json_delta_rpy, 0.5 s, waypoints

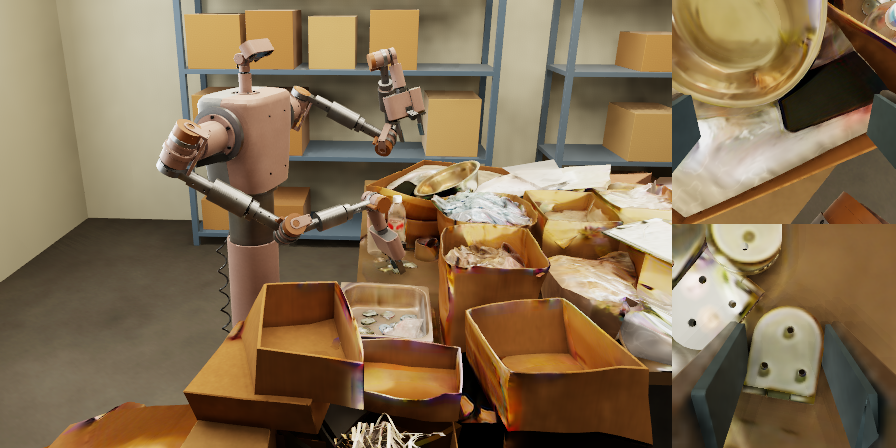R 496 116 15, 30 30 -91, 71 -71 0, 34. L 458 391 420, 28 2 -96, -67 -72 -21, 78. Camera 944 -1737 868, -32 88 -34, 94 34 0

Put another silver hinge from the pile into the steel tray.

{"right": {"position": {"x": 0.0, "y": -5.5, "z": 33.8}, "rotation": {"roll": 0.1, "pitch": 0.1, "yaw": 0.0}, "grip": 0.00}, "left": {"position": {"x": 0.1, "y": -0.1, "z": 0.0}}}
